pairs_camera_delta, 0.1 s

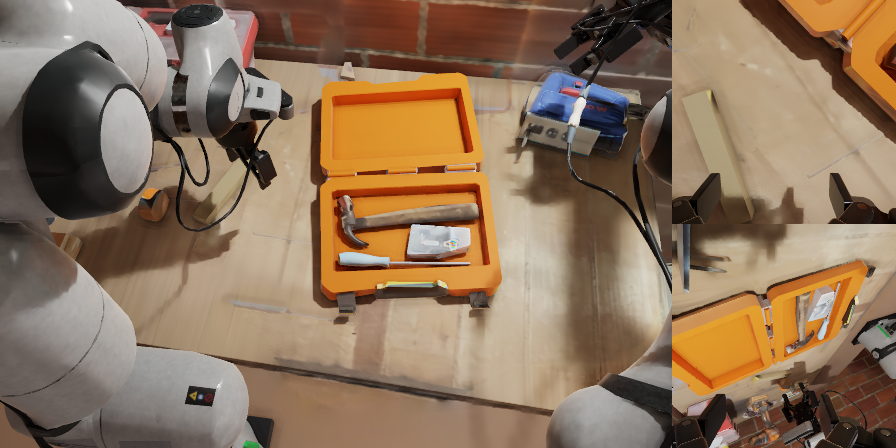R 387 -273 921, -72 57 40, -2 56 -83, 79. L -161 -95 1023, 7 52 85, 68 60 -42, 89. Camera 915, -8 -52 -85

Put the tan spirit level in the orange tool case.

R: position x=+0 y=+0 z=+0 rotation rx=+0.0 ry=+0.0 rz=+0.1 grip=+1 | L: position x=-40 y=-22 z=+16 rotation rx=-1.2 ry=-4.2 rz=-7.5
